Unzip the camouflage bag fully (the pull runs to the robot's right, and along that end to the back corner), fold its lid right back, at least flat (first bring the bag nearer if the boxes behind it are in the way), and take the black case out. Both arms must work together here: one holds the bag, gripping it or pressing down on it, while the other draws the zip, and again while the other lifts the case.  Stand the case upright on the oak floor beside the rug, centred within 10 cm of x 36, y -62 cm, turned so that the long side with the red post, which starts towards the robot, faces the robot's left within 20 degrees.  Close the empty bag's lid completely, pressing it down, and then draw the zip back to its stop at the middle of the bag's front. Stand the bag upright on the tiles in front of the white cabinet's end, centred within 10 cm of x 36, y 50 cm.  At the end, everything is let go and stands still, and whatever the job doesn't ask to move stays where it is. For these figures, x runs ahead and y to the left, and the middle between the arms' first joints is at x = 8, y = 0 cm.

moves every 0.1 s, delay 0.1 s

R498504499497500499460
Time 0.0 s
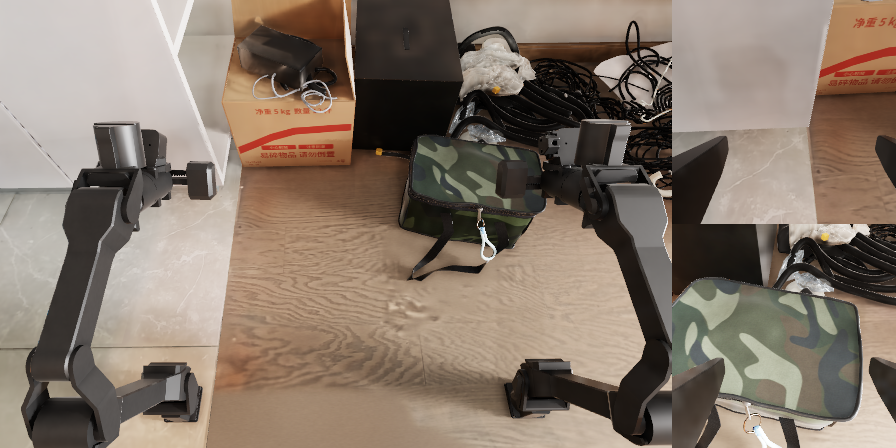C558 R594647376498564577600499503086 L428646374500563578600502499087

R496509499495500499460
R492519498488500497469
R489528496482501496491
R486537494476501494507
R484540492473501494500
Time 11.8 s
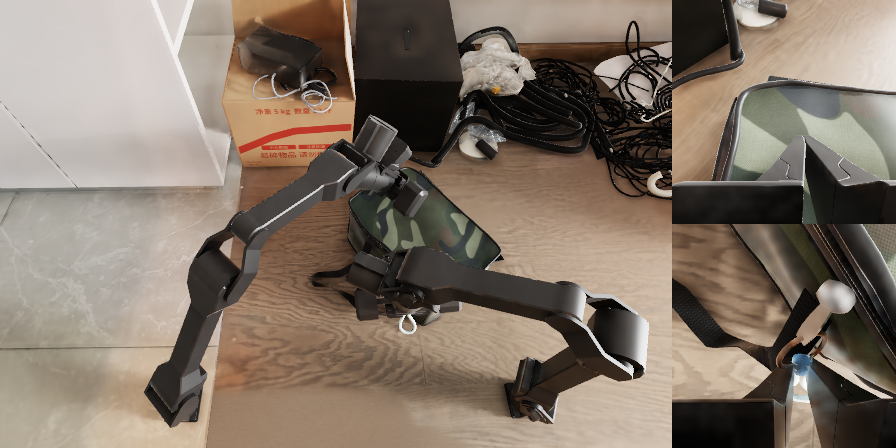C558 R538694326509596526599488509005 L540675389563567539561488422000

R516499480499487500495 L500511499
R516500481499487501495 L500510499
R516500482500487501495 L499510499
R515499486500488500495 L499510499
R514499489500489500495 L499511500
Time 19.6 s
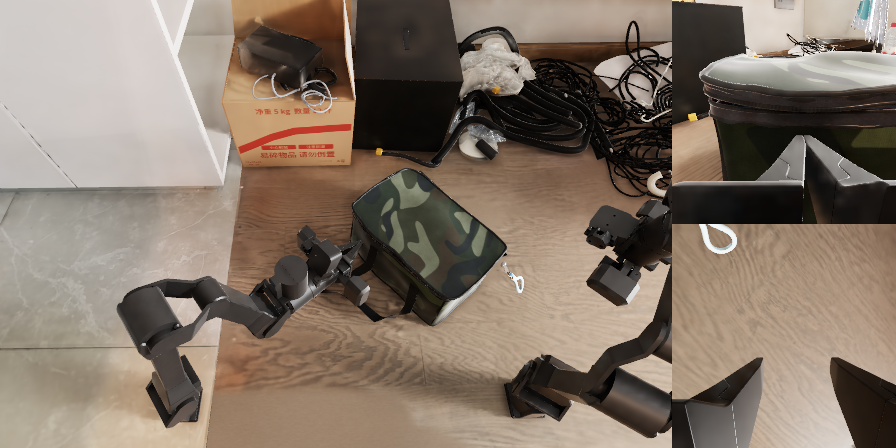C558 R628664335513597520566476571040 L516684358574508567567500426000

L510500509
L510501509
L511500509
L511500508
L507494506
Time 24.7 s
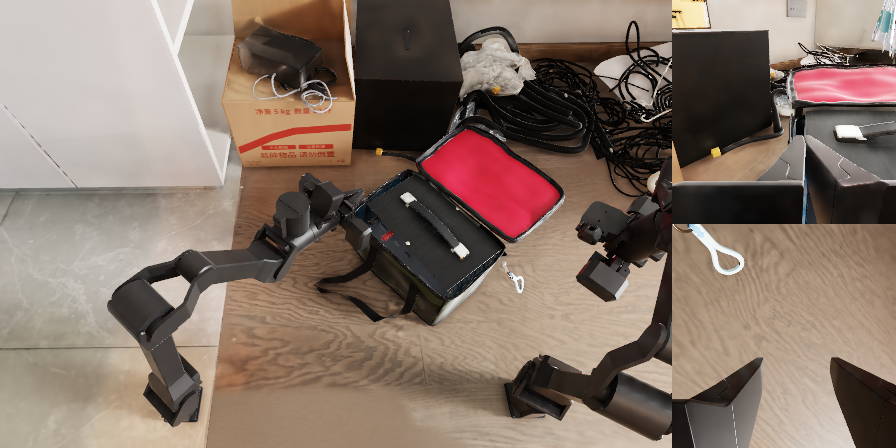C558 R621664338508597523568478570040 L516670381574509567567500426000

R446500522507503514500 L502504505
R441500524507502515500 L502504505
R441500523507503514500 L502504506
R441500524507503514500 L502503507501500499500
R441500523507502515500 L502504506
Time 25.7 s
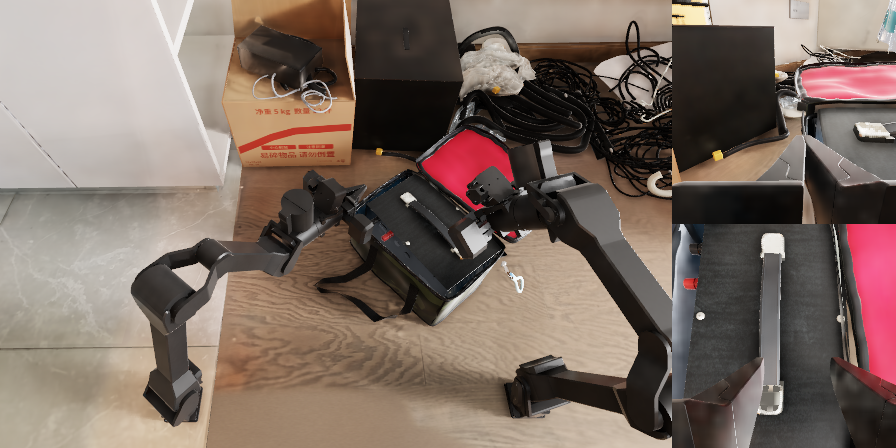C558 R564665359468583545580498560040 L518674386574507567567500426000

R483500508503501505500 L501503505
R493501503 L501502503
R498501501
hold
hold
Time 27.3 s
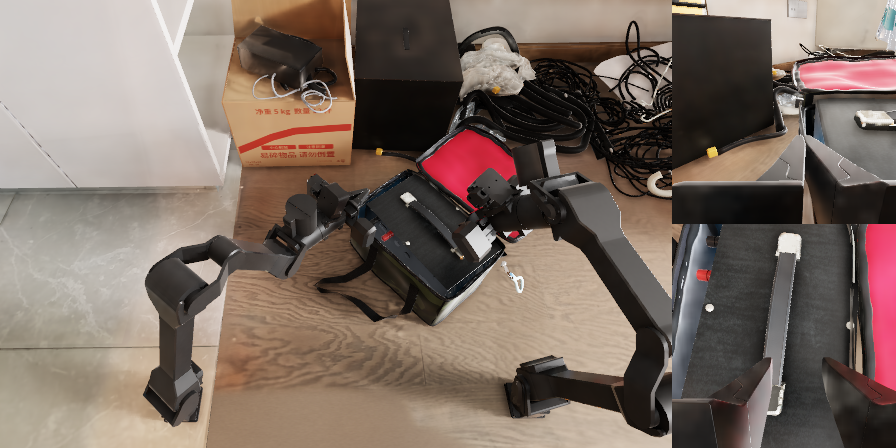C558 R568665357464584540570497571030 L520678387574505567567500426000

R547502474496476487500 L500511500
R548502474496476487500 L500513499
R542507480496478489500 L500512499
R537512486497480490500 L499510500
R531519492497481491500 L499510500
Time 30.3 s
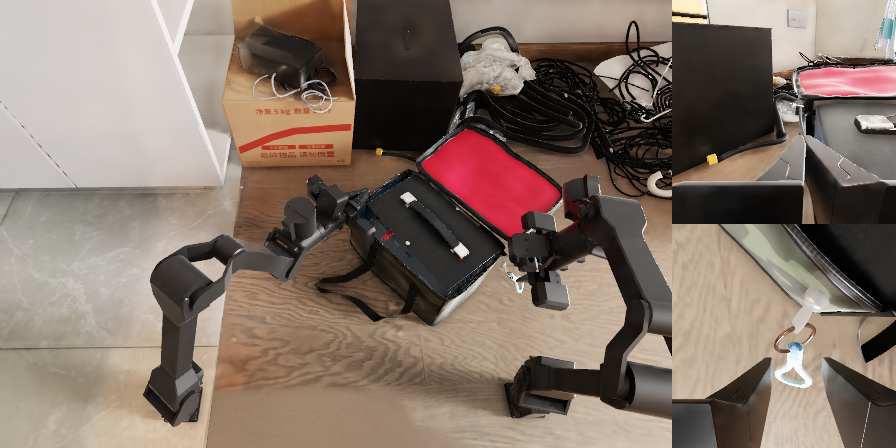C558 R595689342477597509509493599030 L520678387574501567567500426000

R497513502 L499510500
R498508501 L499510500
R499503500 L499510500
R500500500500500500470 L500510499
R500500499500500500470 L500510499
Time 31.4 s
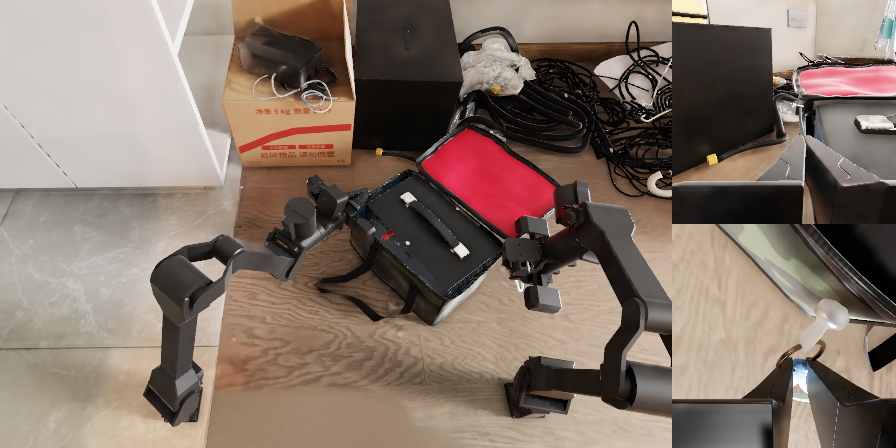C558 R594693342477597509509493599005 L520678387574501567567500426000

R506500504 L500510499
R506500505 L500510499
R503500504 L499510500
L499510500
L500510499
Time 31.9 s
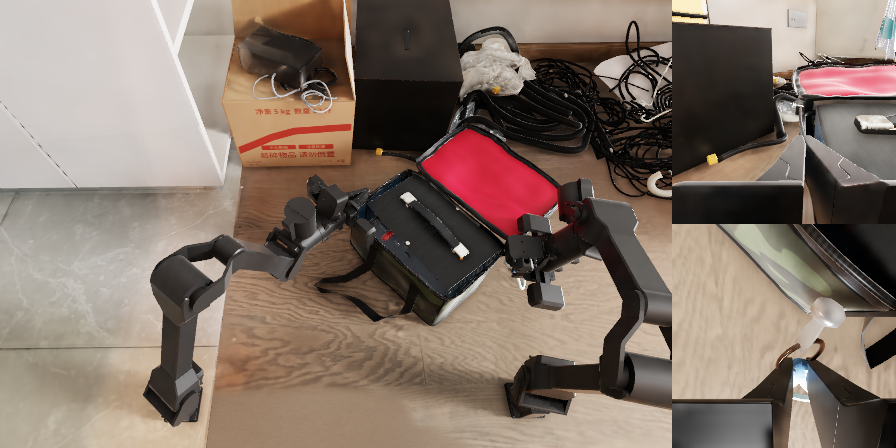C558 R596693343476597508509494599005 L520678387574501567567500426000

L500510499
L499510500
L499509500
L500510499
L500510499
L499510500
L499510500
L500510499
L500510499
L499510500
R501499501501501500517 L499510500
R501499501501501500517 L500510499
R501500502501500499514 L500510499
L499510500
L499510500
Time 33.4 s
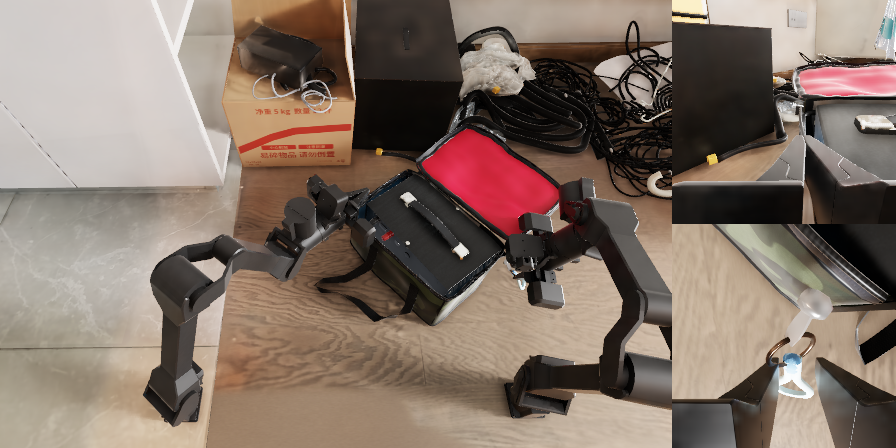C558 R596693344477597509509493599021 L520678387574501567567500426000

L500510499
L500510499
L499510500
L499510500
R502491498 L500510499
R505483498 L500510499
R507472498 L500510499
R508466495 L499510500
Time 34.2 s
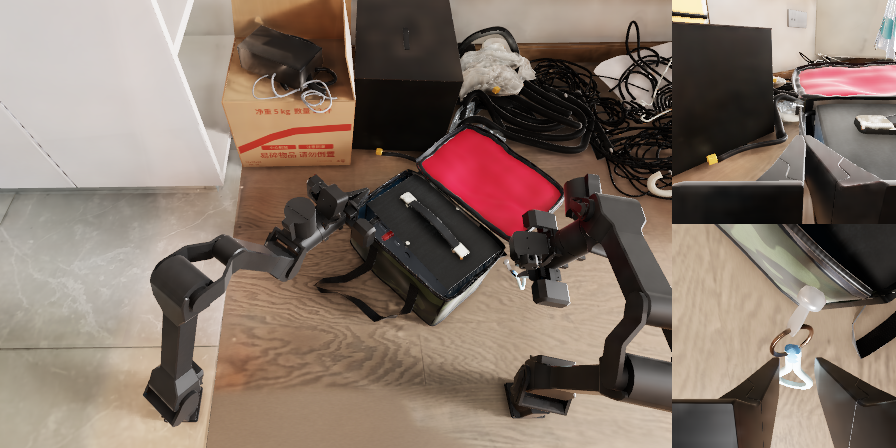C558 R598689343477597509509493599021 L520678387574501567567500426000

R501464498501503502519 L500510499
R494465501501506503519 L500510499
R476467506502514507508 L499510500
R463468511504522510500 L499510500
R455475515505526512500 L500510499
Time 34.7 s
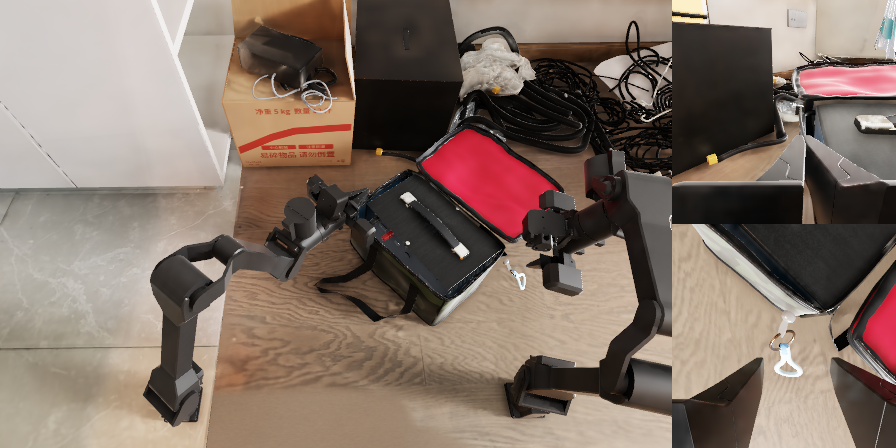C558 R593672344473595515523492597040 L520678387574501567567500426000

R455480518505526512500 L500510499
R456492523504524513500 L499510500
R457501526504524514500 L499510500
R457507528504524513500 L500510499
R457507529505523513500 L500510499
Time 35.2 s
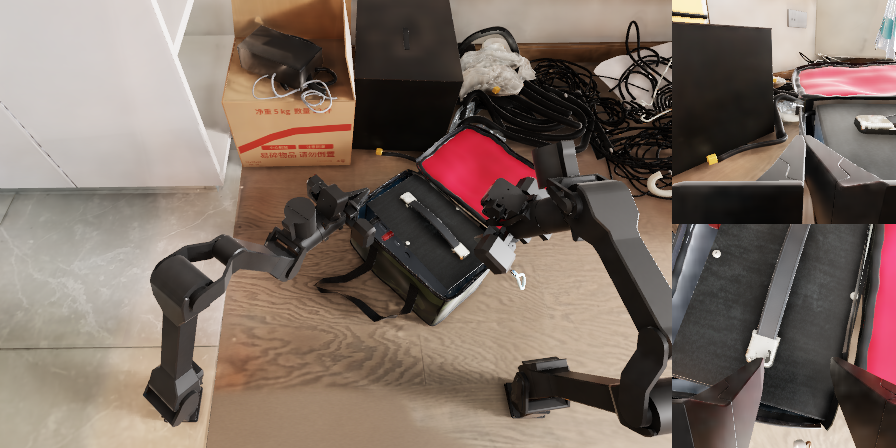C558 R570667355464586535564495577040 L520678387574501567567500426000

R464511526503518510500 L500510499
R472516523502513507500 L499510500
R482519518501506503500 L500510499
R487520514 L500510499
R493515510 L499510500
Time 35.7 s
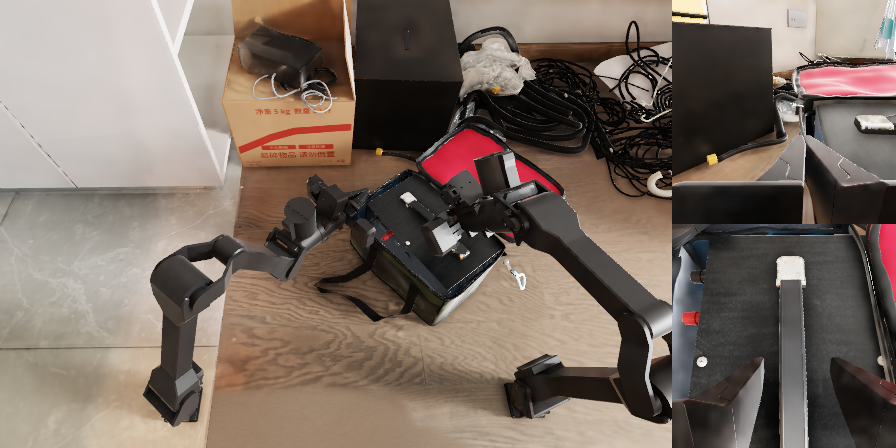C558 R556674365464580548581501559040 L520678387574501567567500426000

R495511507 L499510500
R496508505 L500510499
R496508505 L500510499
R495509505 L499510500
R496509506 L499510500
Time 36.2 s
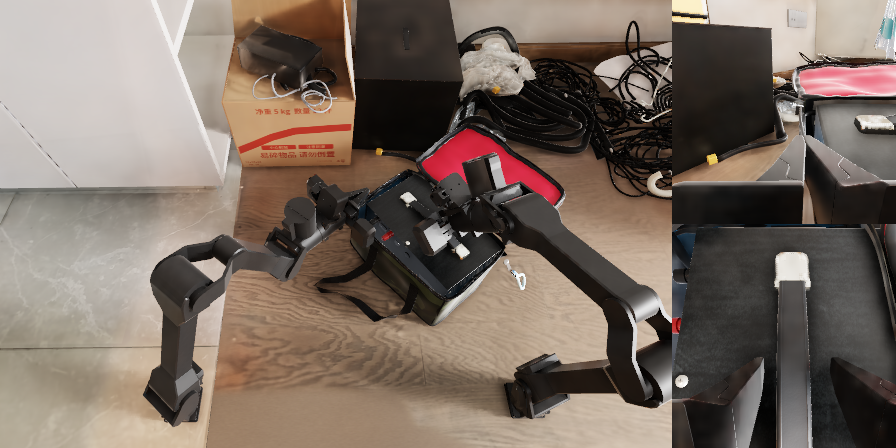C558 R553680369464580548580500560040 L520678387574501567567500426000

R498505504 L500510499
R499502501 L500510499
L499510500
L499510500
L500509499
L500510499
L499510500
L499510500
L500509499
L500510499
L499510500
L499510500
L500510499
R500501500 L500510499
R500503500 L499510500
R500503500500500500460 L499510500
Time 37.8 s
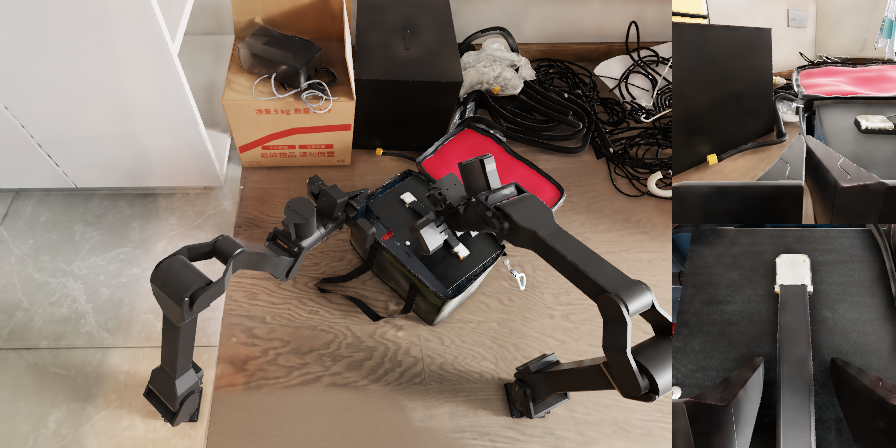C558 R552681370464580548580500560040 L520678387574501567567500426000

R500502500500500500460 L500510499
R501497499500500500475 L500510499
R503499499500501500485 L499510500
R501500500500501500485 L499510500
R501500499500500500485 L499509500
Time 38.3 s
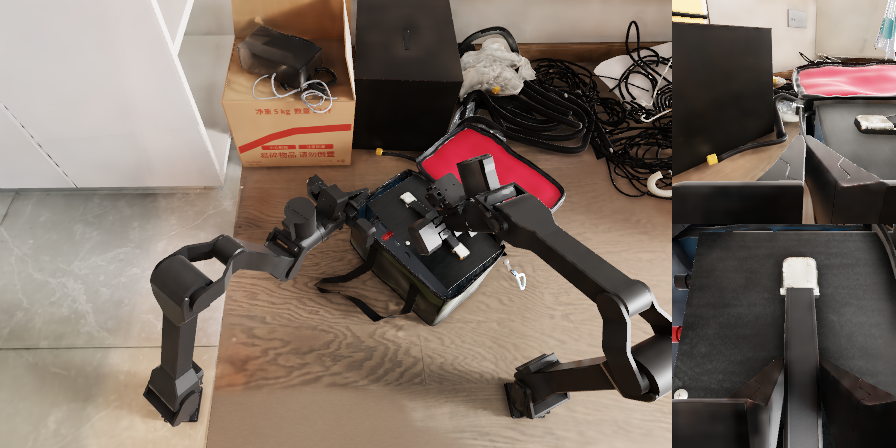C558 R551681370463580548580501560016 L520678387574501567567500426000

L500510499
L499510499
R501499499500499499490 L499509500
R501498499500498499490 L500510499
R500496499500497500490 L500510499
R499496498500496500490 L499510500
R498495498500496500490 L499510500
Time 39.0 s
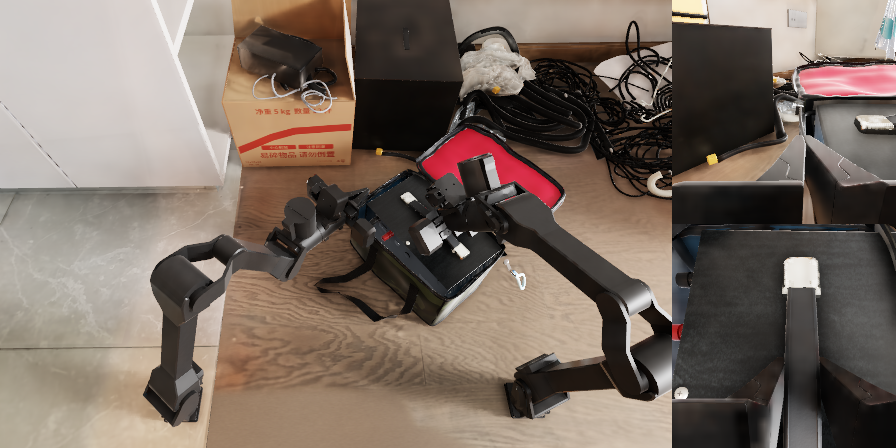C558 R551681369462580547578501562016 L520678387574501567567500426000

R499495498500496500490 L500510499
R499495498501497500490 L499510499
R499495499 L499510500
R499496499 L500510499
R499496500 L500510499
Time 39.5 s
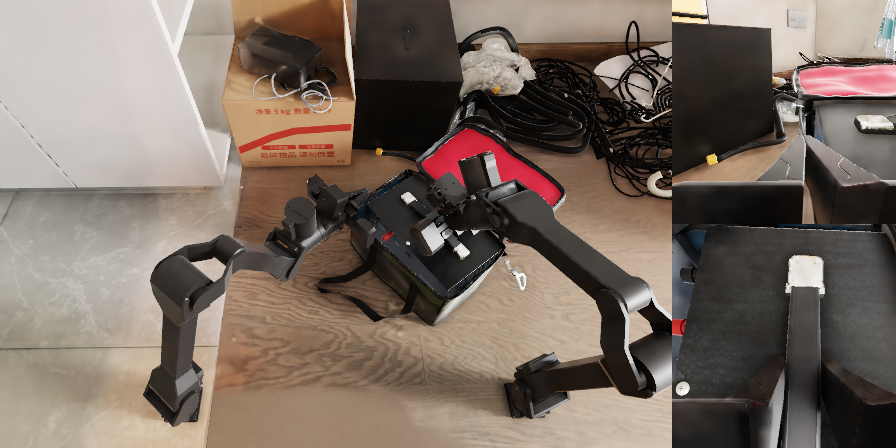C558 R551681369461581545577501564015 L520678387574501567567500426000

R499496500 L499510500
R500496499 L499510500
R500496499 L500510499
R500496499 L500510499
R500496499 L499510500
R500496499 L499510500
R500496499 L499510500
R500496499 L499510499
R499497499 L499510499
R500496499 L500511499
R500496499 L500510499
R499494499 L499510500
R498492498 L499511500
R498489498 L499510500
R498488498 L499510499
R498485499 L499510499
R498482501 L498511500
R498480503503500501490 L499510499
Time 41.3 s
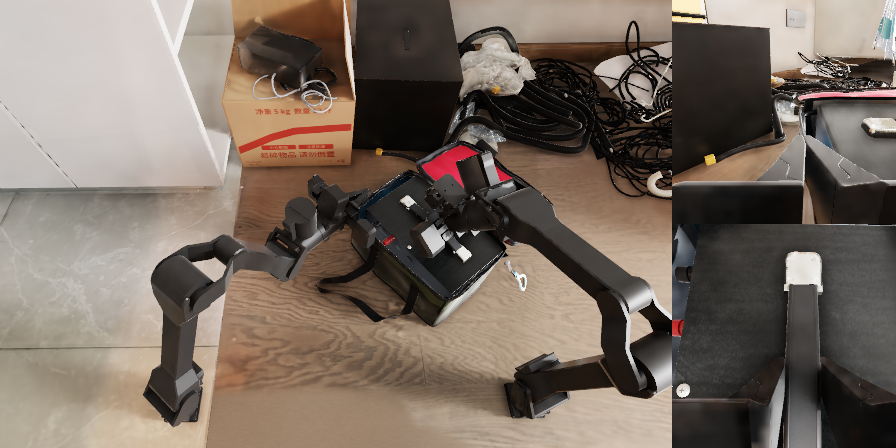C558 R552681367463583541576502565015 L520678387575501567567500425000

R498478503503500502490 L499510500
R498480503504499502490 L498510500
R498484503504499502490 L498510500
R497486502504499502490 L498510500
R498486502504499502490 L498511500
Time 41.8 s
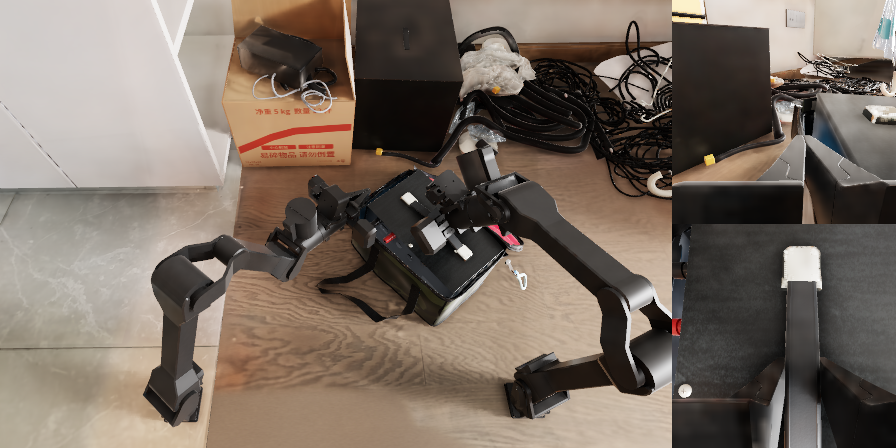C558 R552679367464584540577502564015 L520678386575501566566500425000

R498486503504499502490 L498510500
R497486503504499502490 L498510500
R497486502505499502490 L498510500
R497486503505499502490 L498510500
R498486503504500502490 L498510500
R498487503504500502490 L498510500
R498490502503499502490 L498510500
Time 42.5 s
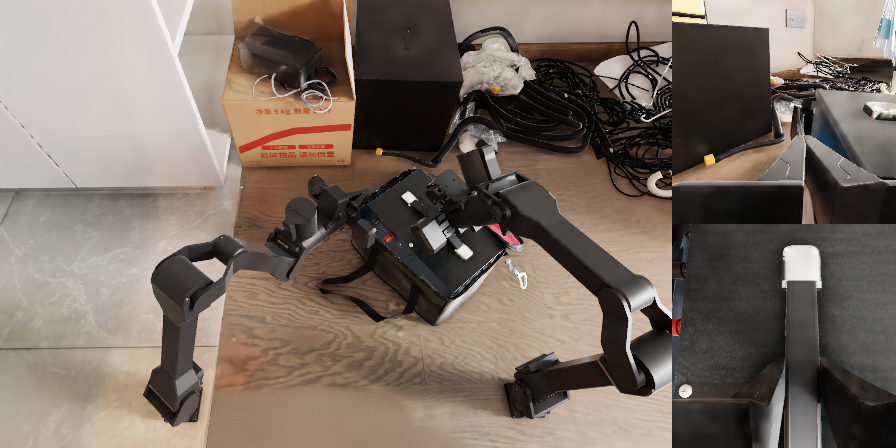C558 R552678367464584541577502564015 L520678386575501566566500425000

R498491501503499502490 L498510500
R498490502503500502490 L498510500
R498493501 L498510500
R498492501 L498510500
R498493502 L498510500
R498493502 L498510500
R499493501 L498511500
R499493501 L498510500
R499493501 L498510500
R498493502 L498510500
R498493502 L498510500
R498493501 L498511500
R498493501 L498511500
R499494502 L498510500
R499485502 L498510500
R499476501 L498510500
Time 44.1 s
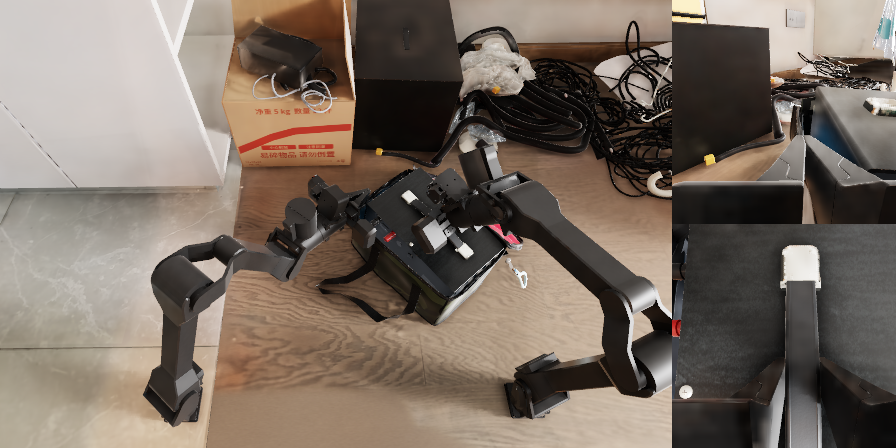C558 R552677367464584541577502564015 L520678386575501566566500425000

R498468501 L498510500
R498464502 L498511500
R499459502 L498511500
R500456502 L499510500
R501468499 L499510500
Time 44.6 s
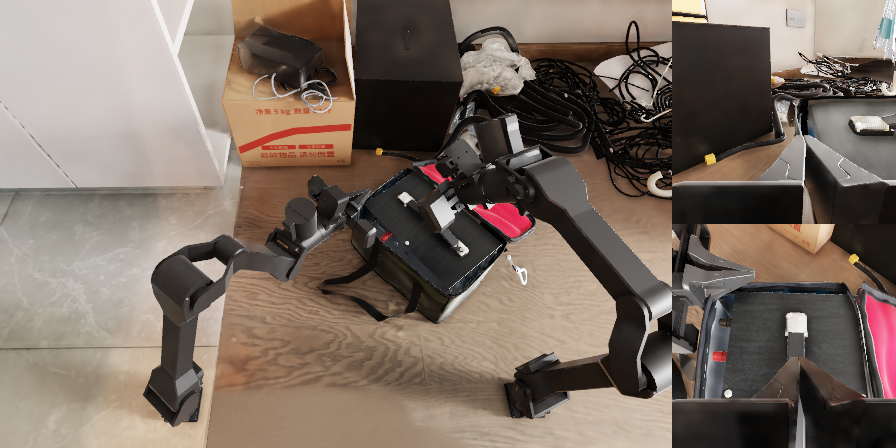C558 R550656369459578547576500565000 L520678387575501567567500425000

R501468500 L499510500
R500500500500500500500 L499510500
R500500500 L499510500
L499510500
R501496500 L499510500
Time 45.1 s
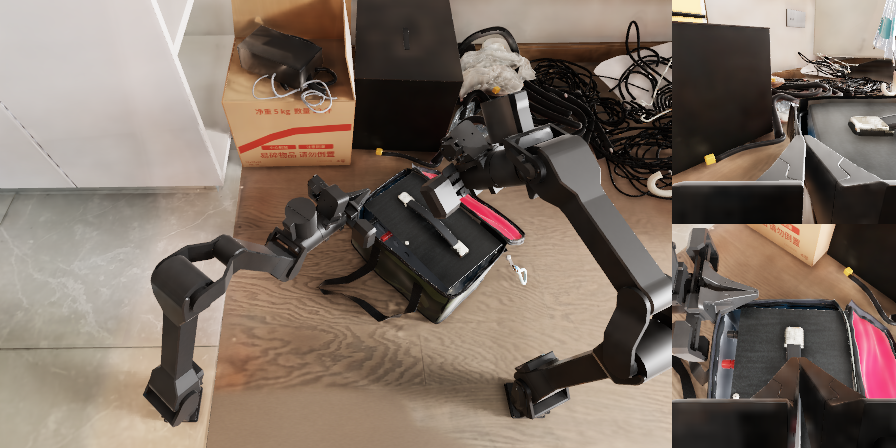C558 R550646369459578547576500565000 L520678387575501567567500425000

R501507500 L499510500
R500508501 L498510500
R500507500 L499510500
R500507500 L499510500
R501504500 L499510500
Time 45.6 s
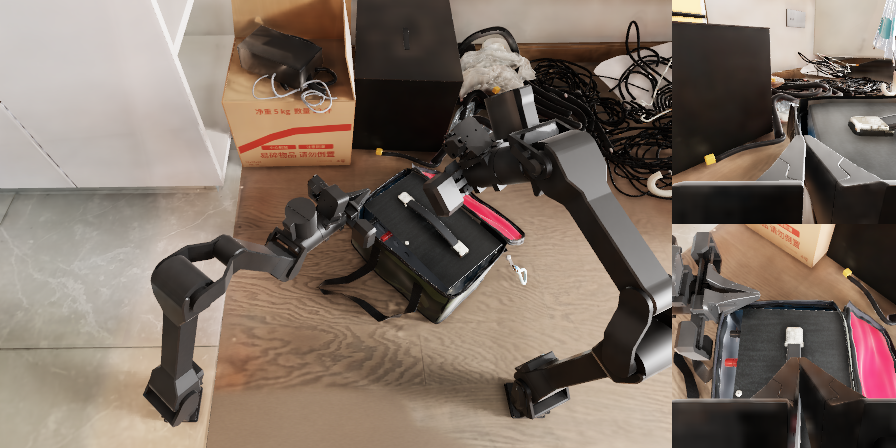C558 R550646369459578547576500565000 L520678387575501567567500425000

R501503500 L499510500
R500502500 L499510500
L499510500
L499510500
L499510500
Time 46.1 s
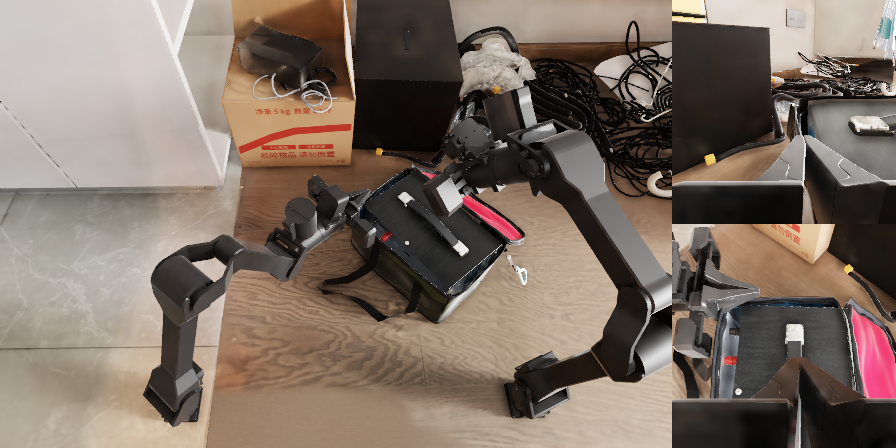C558 R550647369460579546576501565000 L520678387575501567567500425000

L499510500
R501507499500500500540 L499501500
R503515498500501500540 L499494500
R504527496499501499531 L495492500499498501500
R506535495499501499510 L493492498
R506540494499501499500 L492497498500498500500
R506540494499502499500 L491502498
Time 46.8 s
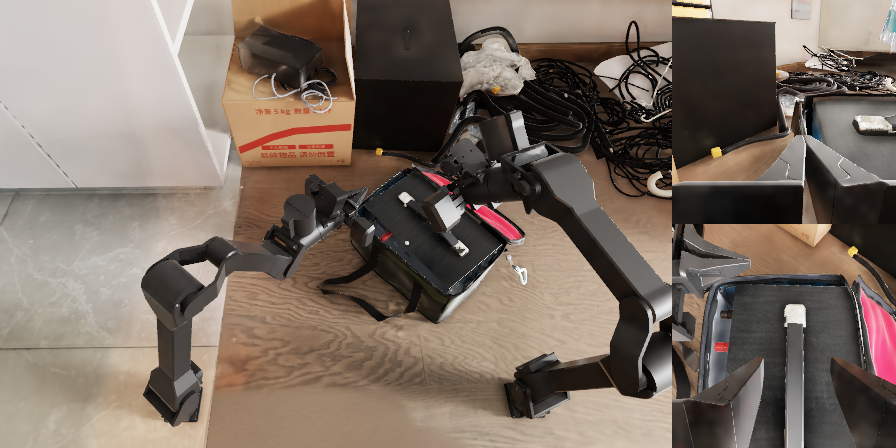C558 R552658367461580546576501564040 L518677386573505568568500427000

R505538495498502499500 L495510498
R504536496 L498510499
R501530501 L500511500
R497524505 L500511500
R495518506 L500509500
